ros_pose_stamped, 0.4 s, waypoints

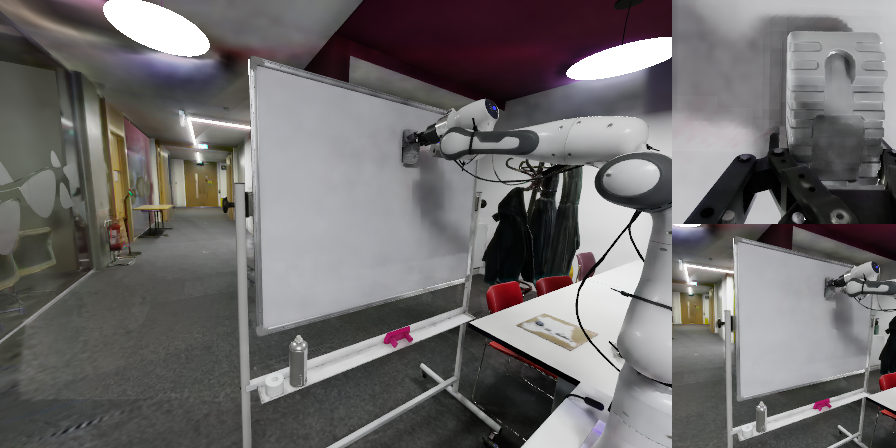R 734 7 842, 98 -2 -17, 2 100 -1, 56. Camera -37 808 639, 86 -50 -14, -50 -87 4
pose: {position: {x: 0.7336, y: 0.0066, z: 0.8422}, orientation: {x: 0.003, y: 0.766, z: -0.009, w: 0.642}}
gripper: {position: 0.0559}

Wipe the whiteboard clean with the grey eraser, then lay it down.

pose: {position: {x: 0.7302, y: -0.0562, z: 0.8430}, orientation: {x: 0.006, y: 0.760, z: -0.005, w: 0.649}}
gripper: {position: 0.0160}
